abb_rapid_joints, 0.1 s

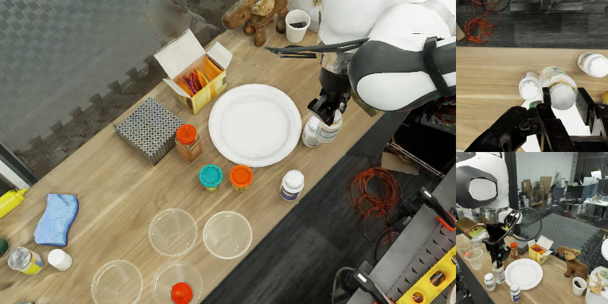R joints -87 15 84 -139 -22 131 12, 446 -24 228, -14 -2 -99, -1 100 -1, 27. Camera 289 415 989, 29 -29 -91, -71 -71 0
MoveAbsJ [-86.8,14.9,83.6,-139.4,-22.4,131.4,12.0], vmax, fine, tool0;
g_MoveTo 26.8;

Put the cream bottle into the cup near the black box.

MoveAbsJ [-71.8,17.1,77.8,-135.8,-21.5,129.8,20.9], vmax, fine, tool0;
g_MoveTo 0.2;
